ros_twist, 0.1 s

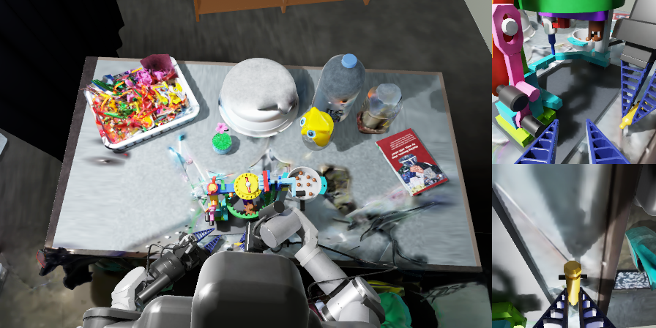R 313 -8 42, 1 34 -94, -100 2 0, 11. L 335 81 77, 69 -69 -21, -71 -71 0, 29. Camera 39 -12 1326, 40 0 -91, 5 -100 2

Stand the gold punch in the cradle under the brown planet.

right_twist: {linear: {x: 0.004, y: -0.015, z: 0.004}, angular: {x: -0.08, y: -0.47, z: 0.42}}
right_gripper: {position: 0.000}
left_twist: {linear: {x: 0.000, y: 0.000, z: 0.000}, angular: {x: 0.00, y: 0.00, z: 0.00}}
left_gripper: {position: 0.030}
